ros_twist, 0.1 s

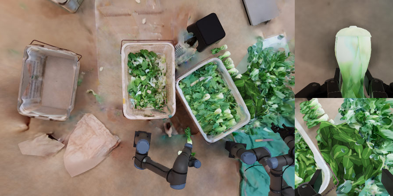R 376 -543 619, 50 1 -87, 1 -100 -1, 88. L -148 0 31, -5 16 -99, 100 -3 -5, 36. Camera 565 617 2193, -7 -6 -100, 13 -99 5

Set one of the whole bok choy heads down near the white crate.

right_twist: {linear: {x: 0.000, y: 0.000, z: 0.000}, angular: {x: 0.00, y: 0.00, z: 0.00}}
right_gripper: {position: 0.088}
left_twist: {linear: {x: -0.003, y: -0.007, z: 0.020}, angular: {x: 0.00, y: 0.00, z: 0.00}}
left_gripper: {position: 0.035}
